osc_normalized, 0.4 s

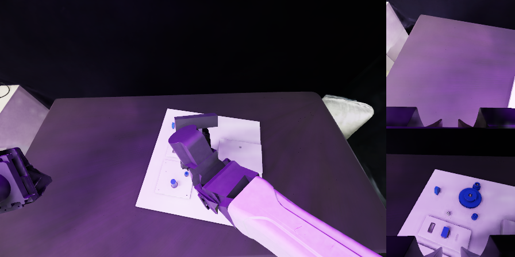R 406 -14 94, 77 11 -63, 8 -99 -7, 27. L 323 319 191, 68 13 -72, 18 -98 0, 23. Camera 210 -1 554, 52 -5 -85, -9 -100 0

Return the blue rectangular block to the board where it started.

[0.064, 0.122, -0.039, -0.005, 0.092, -0.199, 0.25, -0.002, 0.006, 0.000, -0.003, -0.003, 0.011, 0.34]
